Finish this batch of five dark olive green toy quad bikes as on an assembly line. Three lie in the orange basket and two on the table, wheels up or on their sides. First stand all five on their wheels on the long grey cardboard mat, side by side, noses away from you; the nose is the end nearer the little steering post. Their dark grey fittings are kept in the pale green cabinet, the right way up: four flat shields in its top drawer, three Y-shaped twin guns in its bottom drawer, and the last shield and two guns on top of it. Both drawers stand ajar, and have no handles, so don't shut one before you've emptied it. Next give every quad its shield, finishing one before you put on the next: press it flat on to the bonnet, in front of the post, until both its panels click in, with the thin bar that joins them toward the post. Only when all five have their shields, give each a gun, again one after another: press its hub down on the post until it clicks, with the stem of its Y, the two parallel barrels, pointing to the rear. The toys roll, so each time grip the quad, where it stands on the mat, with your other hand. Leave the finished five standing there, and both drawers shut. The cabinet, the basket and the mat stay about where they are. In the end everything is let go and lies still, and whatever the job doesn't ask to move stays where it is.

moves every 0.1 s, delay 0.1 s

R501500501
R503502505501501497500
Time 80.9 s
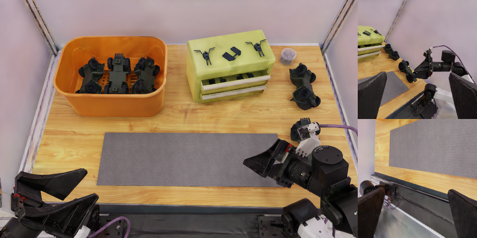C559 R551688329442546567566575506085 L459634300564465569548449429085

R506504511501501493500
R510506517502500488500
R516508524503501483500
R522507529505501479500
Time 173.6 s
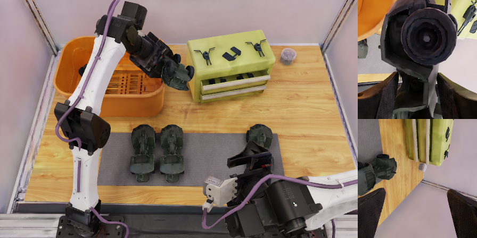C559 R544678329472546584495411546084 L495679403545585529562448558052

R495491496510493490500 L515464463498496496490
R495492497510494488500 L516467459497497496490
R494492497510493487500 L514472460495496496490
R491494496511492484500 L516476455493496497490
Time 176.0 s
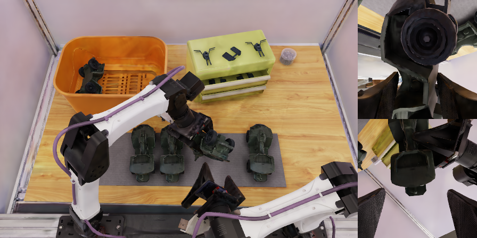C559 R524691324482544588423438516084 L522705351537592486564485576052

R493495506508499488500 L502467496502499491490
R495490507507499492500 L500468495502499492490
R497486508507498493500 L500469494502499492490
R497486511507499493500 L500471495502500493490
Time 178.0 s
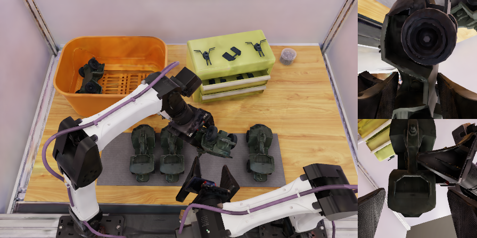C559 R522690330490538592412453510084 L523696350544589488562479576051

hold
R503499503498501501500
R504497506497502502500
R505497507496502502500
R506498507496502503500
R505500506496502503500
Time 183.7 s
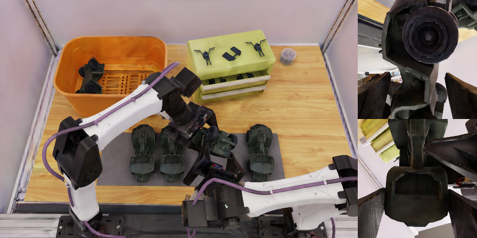C559 R527687339492542591415450515079 L523697350544589488562479576074

R499498500
R499498500
L490490506
L479481512
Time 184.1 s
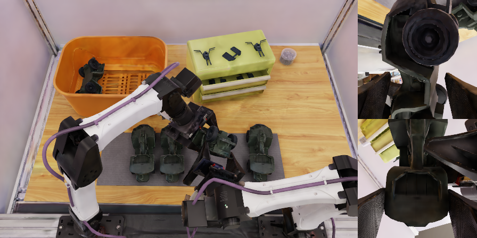C559 R527687339492542591415449515079 L523697350545589488562479575074

L476478512
L470471516502501500500
L468467514503503501500
L472471509503504501500
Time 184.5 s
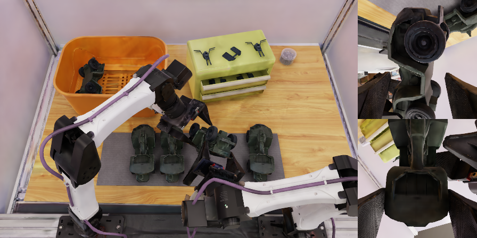C559 R527687339491542591415450515079 L516692356544589489561479577074

L467478511506505503500
L462488511509507506500
L467491509508506506500
R502500501500503506490 L463492516514507509510
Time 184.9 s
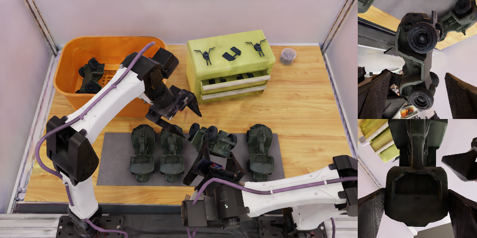C559 R527687339491542591415450515079 L507689360542590492563477574074

R503502502500507512490 L461493519517509511510
R504502502500508514490 L464494518517508510508
R505503503500510518490 L460494522518509512500
R506504503500512519490 L458494525519510513500
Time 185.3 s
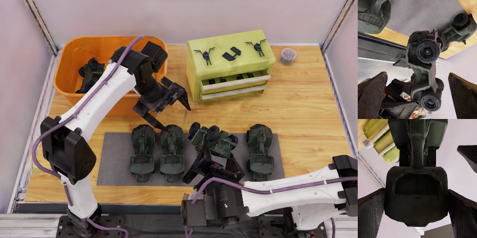C559 R527687339492542591420443519079 L498689365536593500569473567084

R505503503500511518490 L462494523517509513500
R505503503500512519490 L460493526517509514500
R506503503500512520490 L458493528517510515500
R506503503500511518490 L461493527515510514500
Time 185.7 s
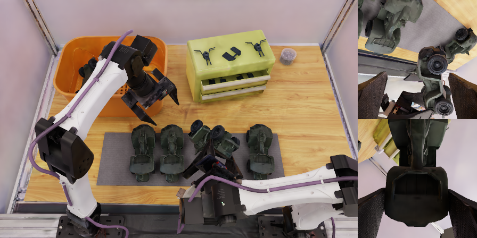C559 R528688340494542591433431527079 L489688371528595511577471557084

R506504503500511519490 L459494530515510516500
R506505503500512519490 L458497532514511518500
R505504503500511519490 L462499531512510518500
R505504503500512519490 L460503534510510519500
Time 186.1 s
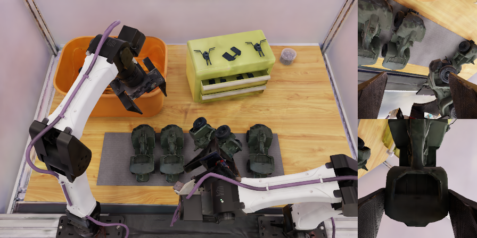C559 R530689341496542591447422534079 L479684380520595524584471546084

R505504503500512520490 L459505536509510521500
R504504503500511519490 L460505535508510520500
R505505503499511519490 L459504537508510521500
R505506503499511519490 L458504537507510522500
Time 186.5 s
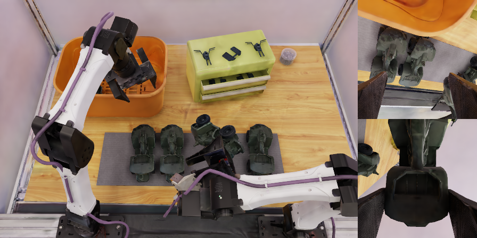C559 R531690341498542591463415538079 L470685389509595530591479537084

R504505503499511519490 L459504536506510521500
R504505502499511520490 L458507537505510522500
R504506502499511521490 L457509536504510523500
R504506502498511520490 L458508536504509523500
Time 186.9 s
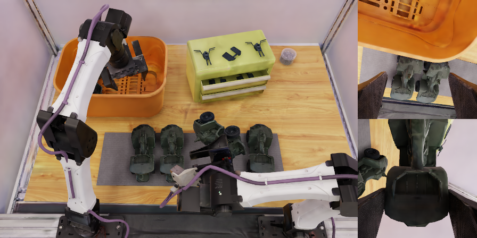C559 R532690342501542591480411541079 L460685399498593536596491527084

R505506502498511521490 L458510537503509523500
R504506502498511522490 L457512538503509523500
R504506501498511522490 L457513537502508523500
R503505501498511523490 L457517537501508523500
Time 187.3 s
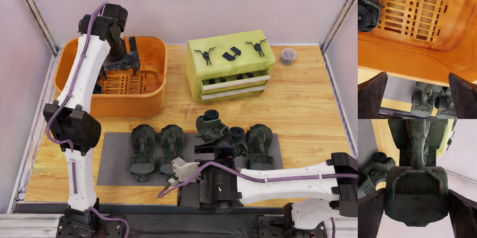C559 R534692343503542591497409542079 L451689408487591539598506519084

R503505501498511523490 L458517540502507523500
R503504501497511524490 L458519541502507523500
R503503501497511524490 L458521540502507523500
R502503501498510524490 L458523540502506523500
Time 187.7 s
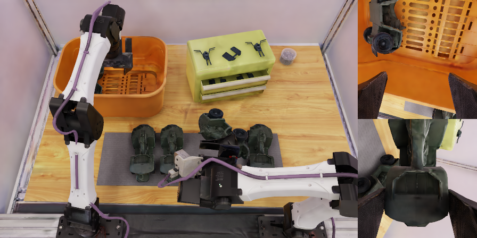C559 R535693344505544590515411542079 L442695417475589539597522511084

R502503501498510524490 L458523539502506522500
R500504500498508520490 L467518531502504518500
R500505500498508520490 L467524527501503517500
R500506500498509521490 L467529524500502516500
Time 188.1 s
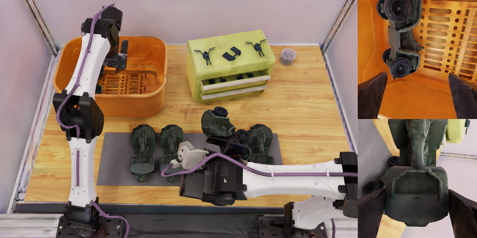C559 R536693345506545589530414541079 L434701425467584542594535505084

R501506501498510523490 L464536524499501516500
R500505500498508519490 L469525521500500513500
R501506500498509522490 L477516517501499511500
R501507500498511525490 L485509511501499508500
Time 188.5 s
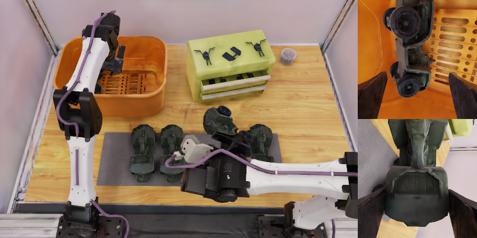C559 R537693345507546589544419539079 L427709429461582541591542502084

R502508501498514529490 L489505508501499507500
R504509501498515530490 L490505506501499506500
R503511501497515531490 L490506504500499506500
R503512500497515531490 L491506503500499506500
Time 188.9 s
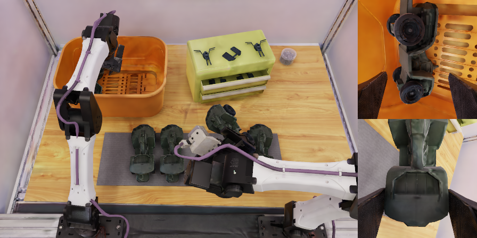C559 R539693346507548587566432532079 L426709430459581543590544503084

R503514500497516531490 L493504502499499504500
R503514499497516530490 L496503501
R502515498497516530490 L498502501
R502514498497516530490 L499498501
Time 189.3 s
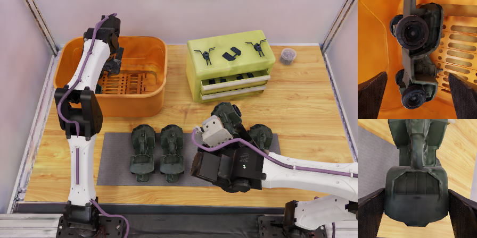C559 R540694347508550586582448523079 L425711431456580541588548502084

R502514498497516531490 L500493501
R502513498496516531490 L500492500
R501515498496516530490 L500494499
R500516497496515529490 L500497498
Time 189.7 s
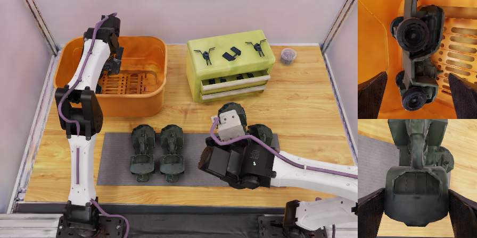C559 R543695347508554584596473508079 L424711431455579542588548503084

R497520497497512524490 L501498498
R496522497497508518490 L501497498
R494521498498506514490 L501498499
R494519499498504512490 L501498500
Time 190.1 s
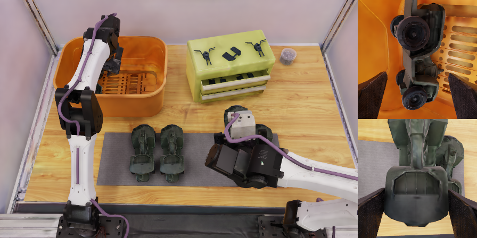C559 R544698347508556582599486500079 L424711431455579541588548503084

R494517499499504511490 L501497500
R495517499499503510490 L501498500
R495516499499503510490 L501498500
R495514499499503509490 L501498500
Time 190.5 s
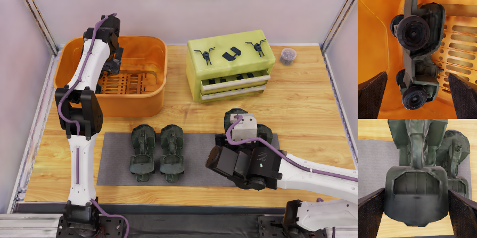C559 R544702347508557582600491497079 L424711431455579541588548502084

R495511499499502508490 L501498500
R494508499499502507490 L501498500
R495508499499501506490 L501498500
R496508499498501506490 L501498500
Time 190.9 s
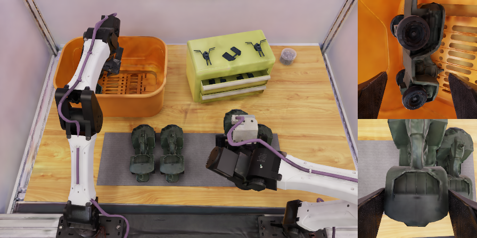C559 R544703347507557582600494496079 L424711431455579541588548502084

R496508499498501505490 L501498500
R496507499499501505490 L501498500
R497504499499500503490 L501498500
R498502499 L501498500
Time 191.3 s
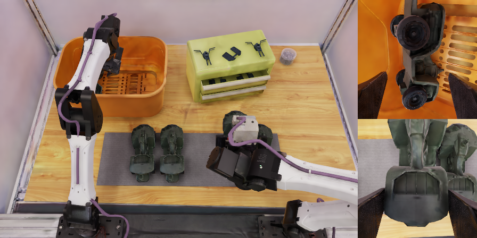C559 R543705347506558581600497495079 L424711431455579541588548502084

L501498500
hold
L501498500
hold
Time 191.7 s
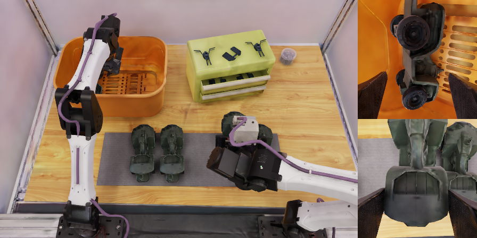C559 R543705346505559581600499495079 L424711431456580541588548502084

hold
hold
hold
hold
hold
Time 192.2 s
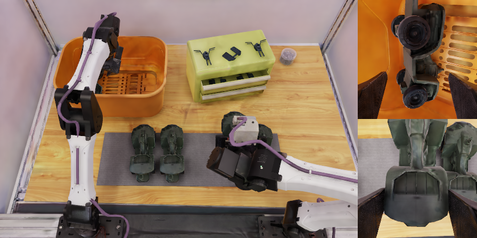C559 R543705346505559581600499495079 L424710431456579542588548503084

hold
R499509500 L495511500499498500500
R497517500 L489521499498497501500
R496529500 L484531499496496501500
R494535501 L479535500496496501500
R493538502 L478534503496495500500
R491538502502500503490 L478541503495496500500
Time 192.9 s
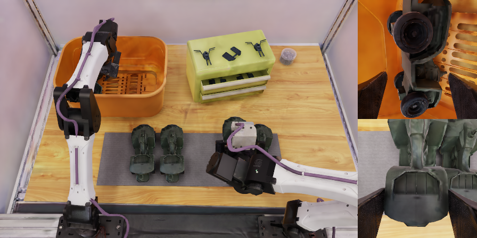C559 R544715346507560580600495495079 L420716430454581538588548504084

R490534503502500504490 L485536503495497500500
R490531503502500504490 L492535502494499500500
R489518503502500504490 L498534500493500500500
R490508503502500504490 L500531500494500500500
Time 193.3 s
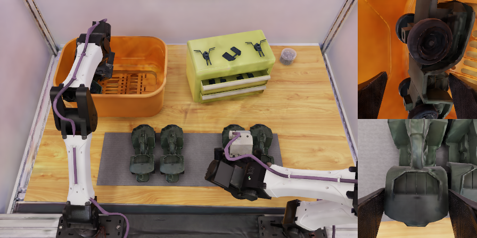C559 R544725346508559581600495494079 L416718430454581537588547507084

R492505500501499503490 L500529500494500501500
R494504499 L500528499494500501500
R496504499 L500526499494500501500
R496504499 L500518499496500501500
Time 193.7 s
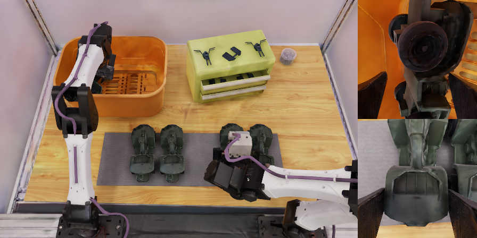C559 R543725347506558581600498494079 L416724430453582534588548505084

R497503499 L500506499499500501460
R499503498 L500497500501500500460
R500502498 L499494500501500500460
R501502498 L499494500501500500460
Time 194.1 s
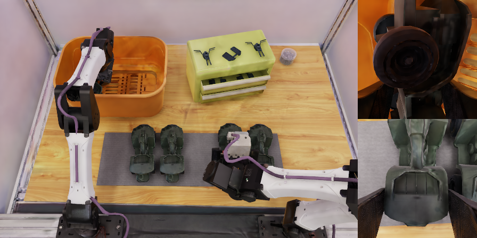C559 R542726347505558582600499495079 L416727430453582532588548504059

R501502499 L500495500501500500460
R501502499 L500495500501500500460
R501502499499500499514 L500495500
R502502499499500499507 L500495500
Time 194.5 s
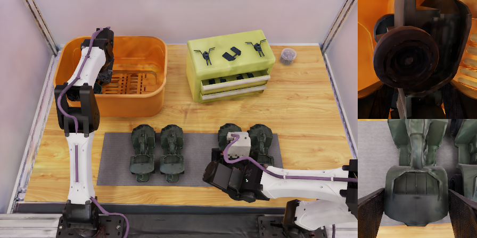C559 R542726347505557582600499494079 L416727430453582532588548504059

R502502499499500499506 L500495500
L500495500
L500495500
L500495500
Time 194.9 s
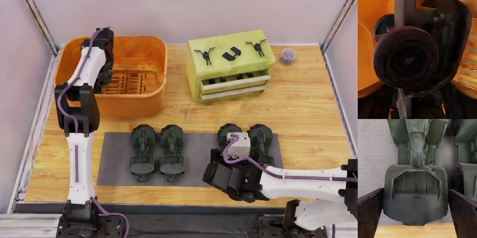C559 R542726346505558581600498495084 L416727430453582532588548504059

L500495500
L500496500
R501488500 L500484500502501500490
R500477500 L500472500503502500490
R499467500500499500500 L501459501505503500490
R496458501502497502500 L502448501506505500490
R496461500503493500500 L505441503508508498490
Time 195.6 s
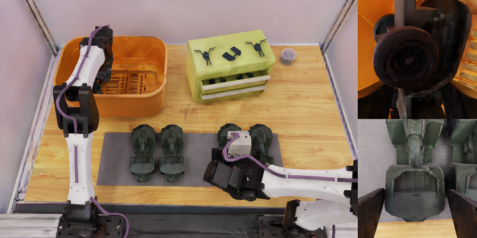C559 R542721346506558581600498495084 L416721429454582534588548504059

R499468498503490496500 L507437505509510497490
R498474498503488493500 L509442504509511497490
R497476498504486492500 L512444503509513496490
R496476499505484491500 L514447501508514496490
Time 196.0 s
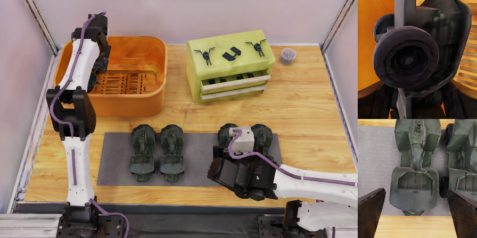C559 R543715345501557582600493504084 L417705430459580544589546501059

R495475499506483492500 L515447501507515495490
R495475499507482491500 L519448498507517494490
R495477498507482491500 L523448496506518493490
R494479498507482491500 L525451492505518493490
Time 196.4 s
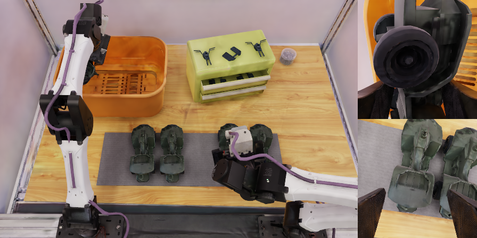C559 R543710344492554584597485519084 L421692429469579553591541492059

R495480498508482491500 L529452489505519491490
R495481498508482490500 L534457485504520491490
R495484498507483490500 L535463483503520491490
R494484498507482490500 L538466480502520490490
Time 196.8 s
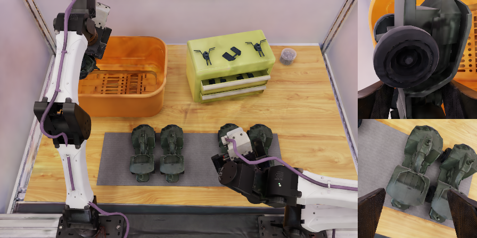C559 R543705342483551585591474534084 L428681425483579559592534480059

R494484498507482490500 L541469478501521489490
R493485497507482491500 L539474478500519489490
R493484497507482492500 L541478475499519489490
R492485496507482491500 L543482473498519488490
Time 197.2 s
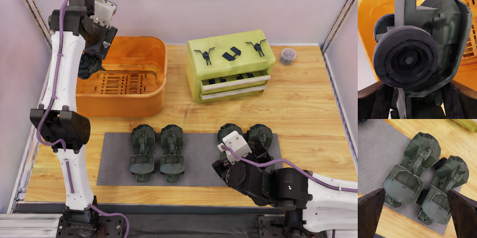C559 R543702341475548584581464546084 L437674418499580559590526466059

R492485496506483491500 L542484472498519489490
R491485496506482491500 L543490469497519488490
R492484496506482491500 L544496467495519488490
R492483496507482492500 L544501468493518488490
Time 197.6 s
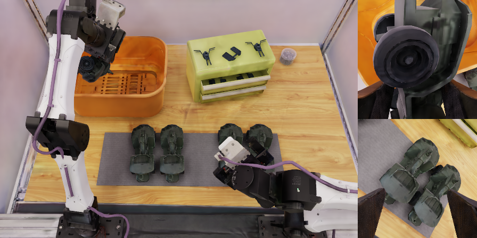C559 R543699340467548581569454556084 L447670409515581556586516452059

R492482495507482492500 L545502470493518488490
R492482495507482492500 L545505469492517488490
R492482495507482492500 L545508466491517488490
R492485496505487494500 L534505476493513490490
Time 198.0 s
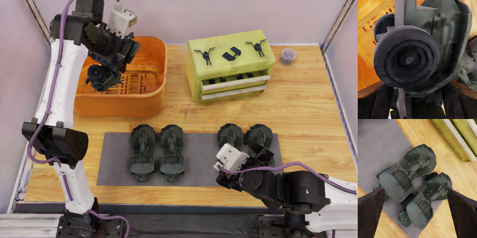C559 R542697338459547578555445563084 L458671399530583547580505440059

R492484495505486494500 L534504475494513490490
R492482495505486494500 L535505475493513489490
R493478495506484494500 L540509468491514488490
R492479496505487497500 L536504477494512489490
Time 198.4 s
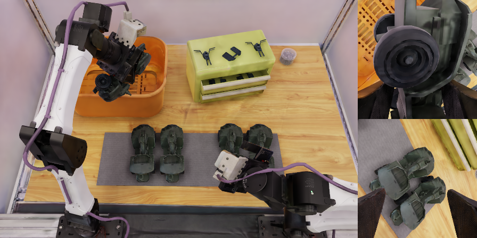C559 R542696337455549574542438566084 L465673391539584538574496433059

R492478496505486497500 L536504476493511488490
R492478495506485496500 L537505476492511488490
R492476494506484495500 L541509470490512487490
R492478495505487497500 L536506477492510488490
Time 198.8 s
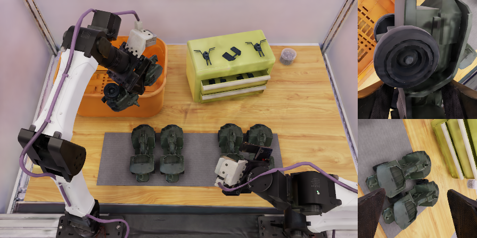C559 R542694336450550571529433568084 L473675382547584527566486427059

R492478495505486497500 L537505476492509487490
R492478495506485496500 L537505475491509487490
R492476494506483495500 L542508469489510486490
R492478495505487497500 L536505476491509488490
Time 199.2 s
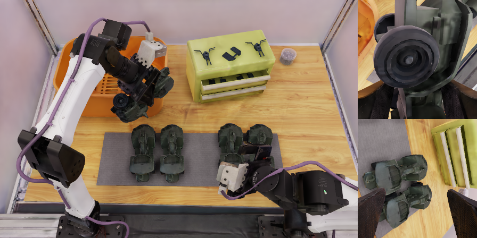C559 R542691334445551566517429568084 L481679374554582516559476423059

R492478495505486497500 L537505476490508487490
R493479495505485496500 L537504475489508486490
R493477494506483495500 L542507468487509486490
R493477495505487498500 L536504474489508487490
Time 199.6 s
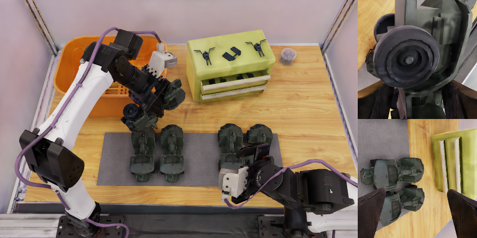C559 R541689333441553560502426567084 L489682366560580505552466422059

R494478495505487498500 L536503474488508487490
R494478495506486497500 L536503473487508486490
R495476495506484496500 L540505467485509485490
R494474495507482495500 L544506461483510485490
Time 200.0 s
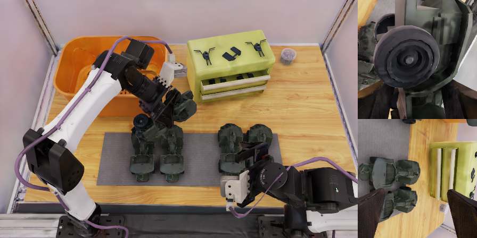C559 R541687331438555556490424564084 L495685360565576496545457422059

R495474495507482494500 L544505461482509484490
R494475494507482494500 L542502465482508484490
R494476493506481494500 L541500465481508483490
R493478494506481494500 L540498467481508484490
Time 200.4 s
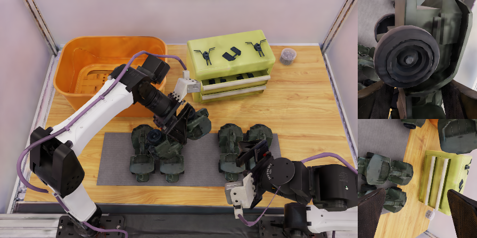C559 R541682330435558548473422557084 L506690348570568479534442426059

R494479495506482494500 L538497468482508484490
R493482495505485496500 L530495476485506487490
R492485497504487498500 L526495480486505488490
R491487500503490499500 L523495483486505489490
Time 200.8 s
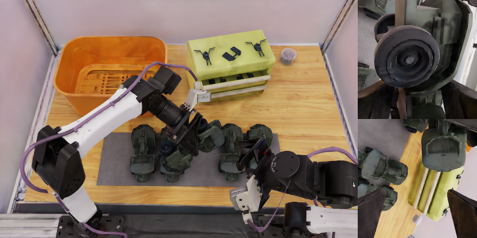C559 R541680329434562542460423550084 L514691341575559470526432431059

R491487502503492500500 L521496482487505490490
R490486502503492501500 L520496482487505491490
R490485501503492502500 L517496484488505492490
R491485502503493503500 L516495486488505492490
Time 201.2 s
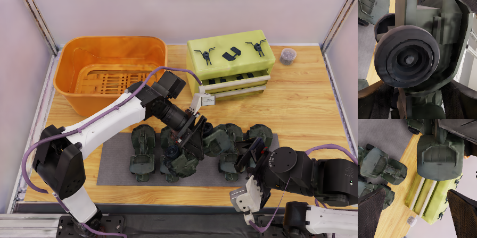C559 R541681330435565540454425547084 L517692337577554465522427435059

R492484502503494504500 L515495486489505493490
R491484502503494504500 L514497486489505493490
R491484502503494504500 L513498486489505494490
R491484501503495504500 L511498488490505494490
